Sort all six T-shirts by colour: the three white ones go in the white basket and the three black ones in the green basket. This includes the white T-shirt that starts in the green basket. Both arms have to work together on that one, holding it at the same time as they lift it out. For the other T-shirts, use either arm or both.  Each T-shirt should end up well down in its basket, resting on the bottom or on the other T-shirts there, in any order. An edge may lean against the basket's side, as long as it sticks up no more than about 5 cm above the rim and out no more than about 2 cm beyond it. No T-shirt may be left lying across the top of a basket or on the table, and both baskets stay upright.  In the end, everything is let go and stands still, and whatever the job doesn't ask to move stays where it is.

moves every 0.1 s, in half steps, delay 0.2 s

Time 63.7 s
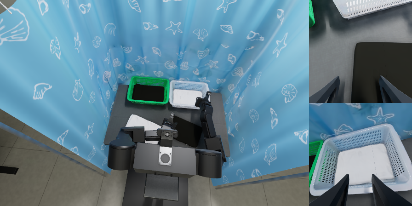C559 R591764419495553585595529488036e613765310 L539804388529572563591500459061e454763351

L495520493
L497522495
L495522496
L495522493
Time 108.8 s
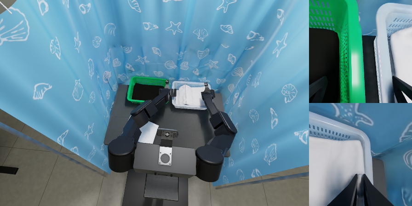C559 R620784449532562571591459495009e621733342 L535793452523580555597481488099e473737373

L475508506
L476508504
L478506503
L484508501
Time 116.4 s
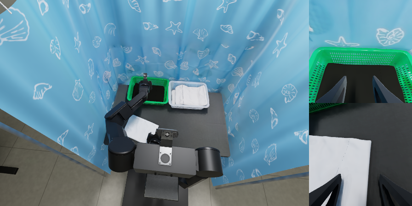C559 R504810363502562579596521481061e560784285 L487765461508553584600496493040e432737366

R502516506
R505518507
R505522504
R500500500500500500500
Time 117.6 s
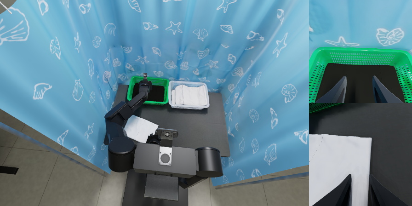C559 R503811364502559581596522482021e560784285 L487765461508553584600496493040e432737366

R501520492494500499492
R501520492494500499492
R501520492494498499492
R501520492
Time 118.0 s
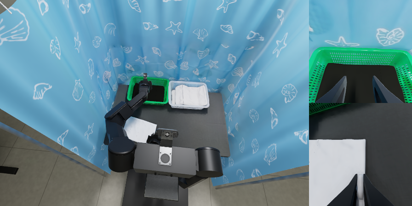C559 R503811364502559581596523482009e560784285 L487765461508553584600496493040e432737366

R503520490
R501520492
R501520492
R501518492
R505508494494496502492
R509498496495494503492
R515468507497488510492
R519440516498482514492
R522406531502478520492
R520376547507476524492
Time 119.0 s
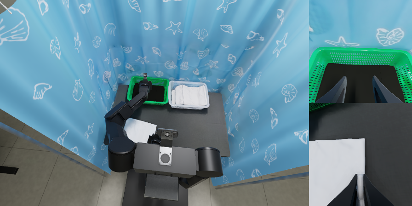C559 R504809362492565576595527487009e566783288 L487765461508553584600496493040e432737366

R516364550507476527492
R513364547505476528492
R504364544504476527492
R501362543506478525492
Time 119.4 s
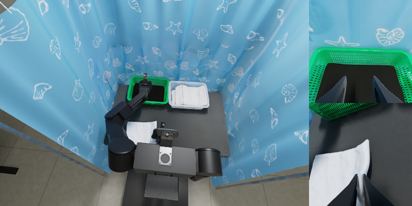C559 R505789367467564569590543502009e577781299 L487765461508553584600496493040e432737366

R494362543505480528492
R495364538504484527492e493480571
R501366540504488527492e485478569
R501360543503492529492
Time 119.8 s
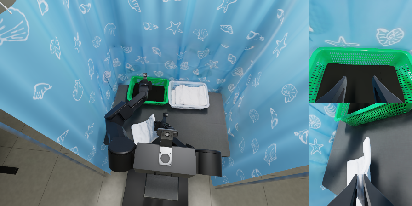C559 R504769373447561559581558512009e581777312 L487765461508553584600496493040e432737366

R523362550503496529492
R536362555503500529492
R558368562505508528492
R563366566507510527492
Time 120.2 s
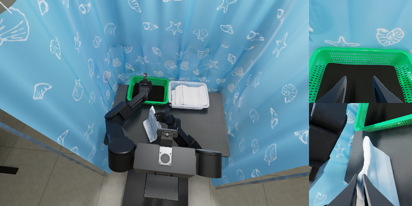C559 R506750379435554554569571513009e579773323 L487765461508553584600496493040e432737366

R572376572507514524492e532442577
R573382576508514519492e542434578
R581406587510518503492
R579426599508520497492
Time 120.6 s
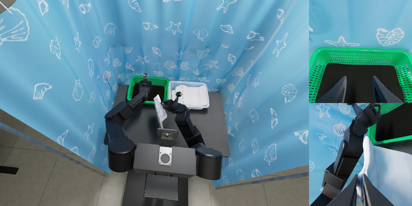C559 R516728390429542556555583508009e582766335 L487765461508553584600496493040e432737366

R565456603504516485492
R564470609506518477492e566418552
R568484611505518469492e573414544
R571492609505516462492
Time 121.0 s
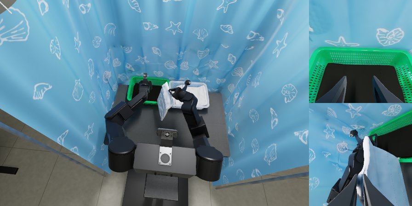C559 R529716407436541565559581506009e589754346 L487765461508553584600496493040e432737366

R568496611505518465492
R565496611505518465492
R563494607503516466492
R562490606503516466492
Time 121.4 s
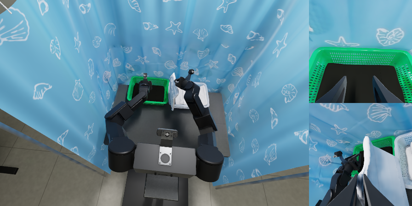C559 R539716427453551572576565503009e598740353 L487765461508553584600496493040e432737366

R558488586503514473492
R550488565502512479492
R542488536502510489492
R534484518504506495492
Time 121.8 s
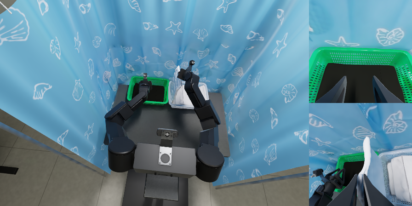C559 R547717444469558575587549498009e600730358 L487765461508553584600496493040e432737366

R525478507
R519480506
R512480506
R511480505
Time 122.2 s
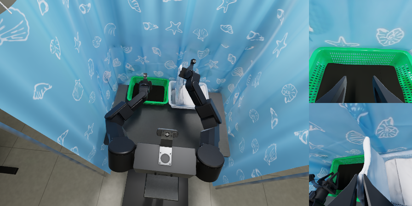C559 R551718446473559576589546496009e601728359 L487765461508553584600496493040e432737366

R511480505
R511480505
R511480505
R508484504
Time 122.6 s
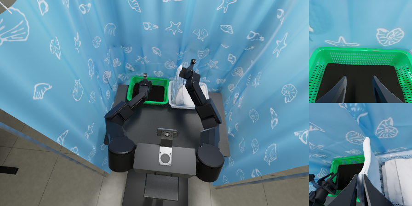C559 R551718447473559576589546496009e601728359 L487765461508553584600496493040e432737366

R504494502
hold
hold
hold
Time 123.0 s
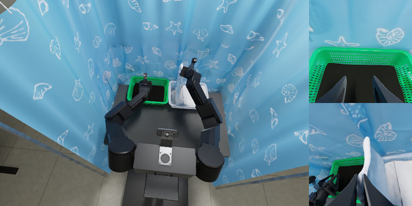C559 R552716447474558577589545496009e602727359 L487765461508553584600496493040e432737366

hold
hold
hold
hold
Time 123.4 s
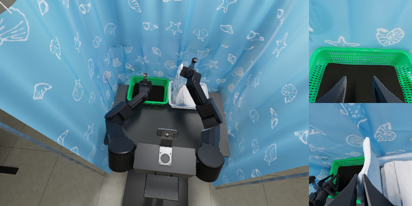C559 R552716447474558577589545496009e602727359 L487765461508553584600496493040e432737366

hold
hold
hold
hold
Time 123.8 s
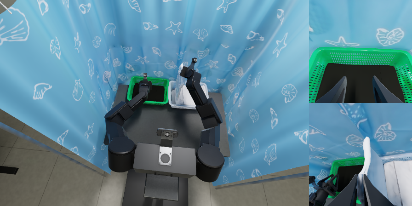C559 R552716447474558577589545496009e602727359 L487765461508553584600496493040e432737366

hold
hold
hold
hold
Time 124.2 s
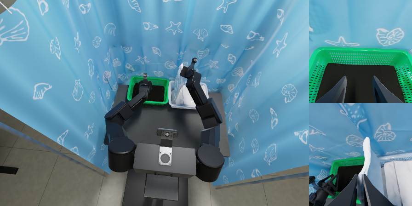C559 R552716447474558577589545496009e602727359 L487765461508553584600496493040e432737366

hold
hold
hold
hold
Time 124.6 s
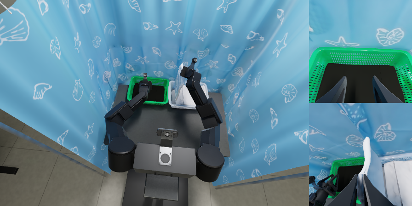C559 R552716447474558577589545496009e602727359 L487765461508553584600496493040e432737366

hold
hold
hold
hold
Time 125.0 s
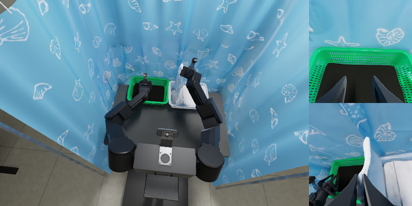C559 R552716447474558577589545496009e602727359 L487765461508553584600496493040e432737366

hold
hold
hold
hold
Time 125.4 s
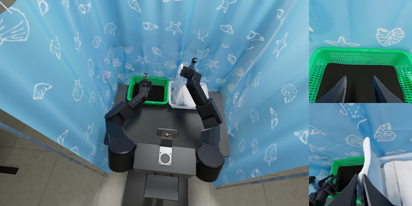C559 R552716447474558577589545496009e602727359 L487765461508553584600496493040e432737366

hold
hold
hold
hold
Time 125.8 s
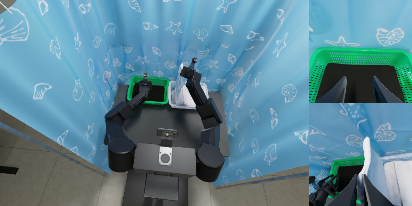C559 R552716447474558577589545496009e602727359 L487765461508553584600496493040e432737366

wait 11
R500514500498498501492
R503530500497498502492
R486556508492498503492
R466580511490498502492
R442588514487498502492
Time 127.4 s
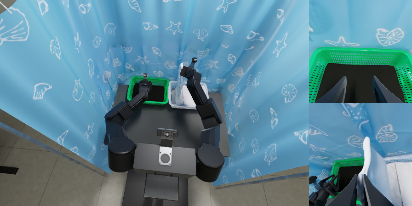C559 R552716448472557577589546498009e601728359 L487765461508553584600496493040e432737366

R419580513487494502492
R441558510491494501492
R475548503493496500492
R494544499493498500492
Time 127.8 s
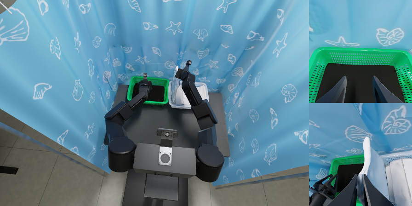C559 R544727451471560574588547497009e595732360 L487765461508553584600496493040e432737366

R498544501493498500492
R525550497494498492492
R553558492496500483492
R581566490496502473492
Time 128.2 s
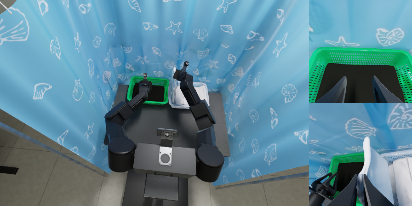C559 R542732453469561572588547499009e595733359 L487765461508553584600496493040e432737366

R582568489498502470492
R572566488498500465492e539512472
R568568489498498462492
R566576486496496463492
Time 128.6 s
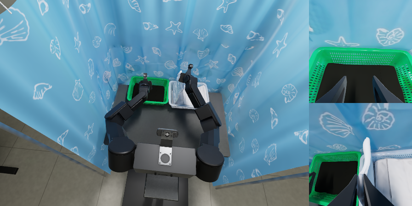C559 R556739452480565573595531498009e602733356 L487765461508553584600496493040e432737366

R577580485496500459492
R585586485496500459492
R580588485497498461492
R583594486497500461492
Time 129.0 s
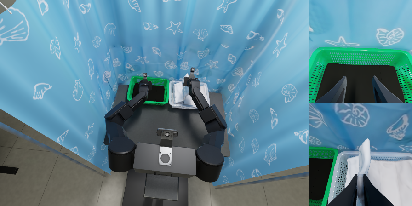C559 R570748451496567574600506500009e609733351 L487765461508553584600496493040e432737366

R585600485497500461492
R581604483495500462492
R577608481495500465492
R568602482495500469492e506528477
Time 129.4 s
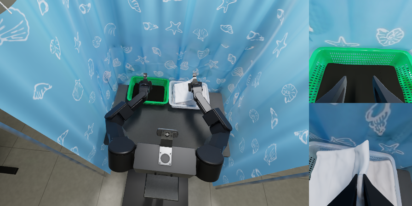C559 R585761451512563576598479501009e615733347 L487765461508553584600496493040e432737366

R565596481495500472492e501528480
R553582482495502479492
R548566486495502482492
R534548489495502486492
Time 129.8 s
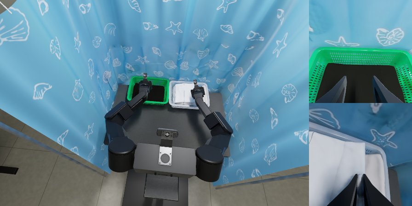C559 R597777450524559577591460503009e616737344 L487765461508553584600496493040e432737366

R530540487495502489492
R517532486497502492492
R512528486497502495492
R510526486
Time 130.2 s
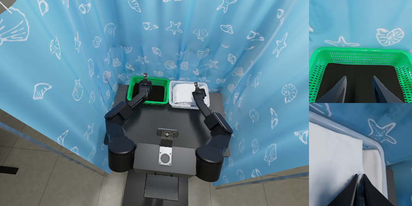C559 R600781450527558577589455503009e616737343 L487765461508553584600496493040e432737366

R508524487
R508524487
R508524487
R508520490
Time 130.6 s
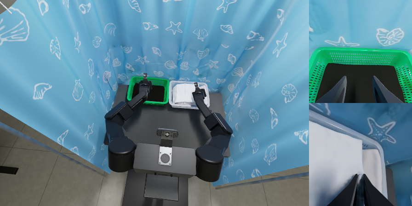C559 R600781450527557577589455503009e616738343 L487765461508553584600496493040e432737366

R504514492
R504506495
R503502498
hold
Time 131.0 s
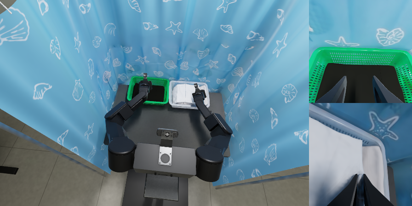C559 R601784449528558576589454503009e616738343 L487765461508553584600496493040e432737366

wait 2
R502498499500500500514
R502496499500500500512
R481474497499504513518
R452452494500506524510
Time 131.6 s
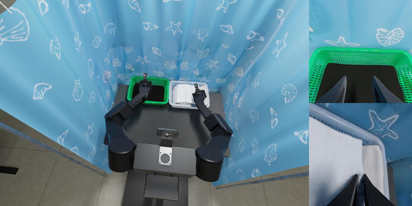C559 R602784448529558576588453503014e616738342 L487765461508553584600496493040e432737366

R419422493508502536512
R405406490513500540507
R411406474518496536510
R420408463521494529507
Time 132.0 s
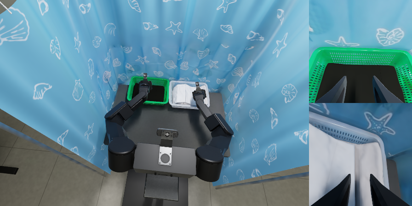C559 R597777445525563573594466496032e618738341 L487765461508553584600496493040e432737366

R434424458519492521508
R442432465519490516505
R454448476514492512500
R467462484510494510500e496516488
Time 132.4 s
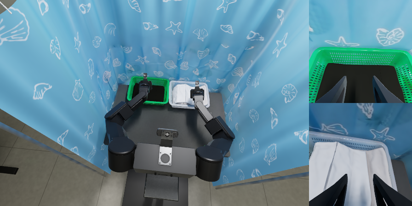C559 R586762438514558581598483494043e620741336 L487765461508553584600496493040e432737366

R478476493507496507500e494514495
R481484497503498505500
R477486499502496503500
R478482503505496504500
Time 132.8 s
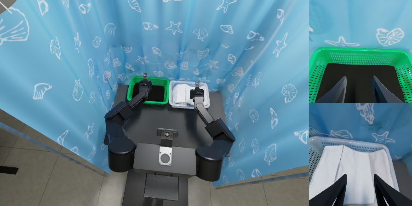C559 R585759435513556582599486494043e621743334 L487765461508553584600496493040e432737366

R478482503505496504500
R478484503505496504500
R482486503
R487490502
